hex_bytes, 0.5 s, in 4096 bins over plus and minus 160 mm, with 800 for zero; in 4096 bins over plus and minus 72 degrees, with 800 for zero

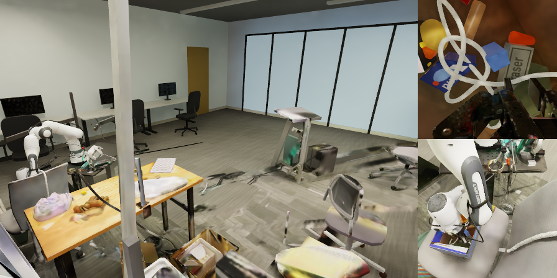R -1685 1300 1817, 8 99 -10, 48 -12 -87, 27. Camera 1003, 0 34 94, 100 0 0

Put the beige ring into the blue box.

81B8077438097F0828B04
